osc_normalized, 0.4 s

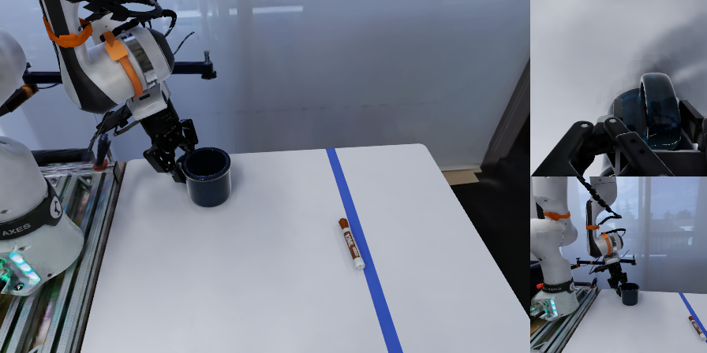R 246 198 48, 29 -20 -94, 54 84 -1, 56. Camera 357 -480 650, 7 73 -68, 100 -10 0

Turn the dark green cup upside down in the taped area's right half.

[0.000, 0.002, 0.000, 0.000, 0.000, 0.000, -0.28]
